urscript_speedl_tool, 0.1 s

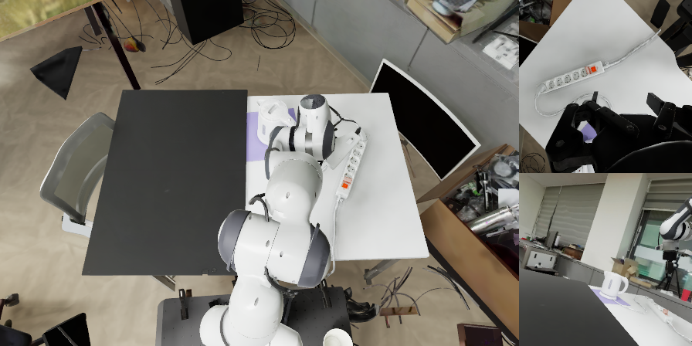R 228 1098 583, 25 97 -8, -68 12 -72, 88. Camera 1359, 0 89 45, 100 0 0

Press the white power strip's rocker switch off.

speedl(in_tool([0.005, -0.130, 0.251, -0.06, 0.10, -0.52]), a=5)
rq_move(0)
